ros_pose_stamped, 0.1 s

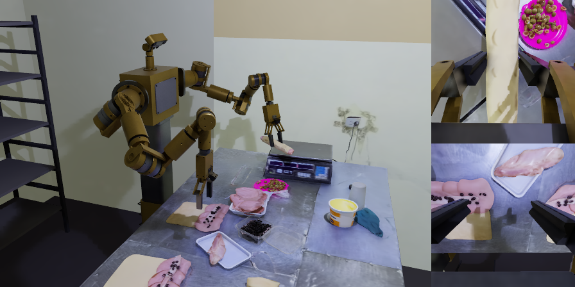R 428 -474 155, -1 0 -100, -2 -100 0, 91. L 574 267 177, 26 -20 -94, -63 -78 0, 49. Camera 932 -1743 914, -32 88 -34, 94 34 0
right_pose: {position: {x: 0.4275, y: -0.4739, z: 0.1546}, orientation: {x: 1.000, y: -0.009, z: -0.005, w: 0.002}}
right_gripper: {position: 0.0909}
left_pose: {position: {x: 0.5745, y: 0.2669, z: 0.1767}, orientation: {x: 0.929, y: -0.330, z: 0.157, w: 0.054}}
left_gripper: {position: 0.0489}

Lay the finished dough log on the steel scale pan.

right_pose: {position: {x: 0.4276, y: -0.4738, z: 0.1546}, orientation: {x: 1.000, y: -0.009, z: -0.005, w: 0.003}}
right_gripper: {position: 0.0903}
left_pose: {position: {x: 0.6193, y: 0.3158, z: 0.1745}, orientation: {x: 0.941, y: -0.293, z: 0.159, w: 0.048}}
left_gripper: {position: 0.0461}
